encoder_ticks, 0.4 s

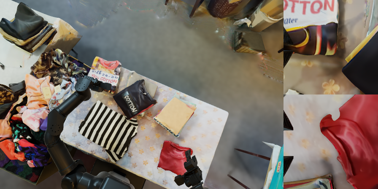R joints -49 -112 49 -131 21 -26 61, 365 -409 191, 40 -13 -91, 46 88 8, 44. L joints 64 131 47 -73 31 22 -66, 548 393 101, 5 0 -100, -99 -14 -5, 9. Camera 464 17 1389, 13 5 -99, 40 -92 0
1494,775,2611,562,2290,1748,2745,44,2782,3540,2588,1222,2400,2299,1297,9

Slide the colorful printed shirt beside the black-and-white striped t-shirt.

1494,775,2611,562,2290,1748,2745,45,2702,3570,2570,1278,2442,2366,1047,0
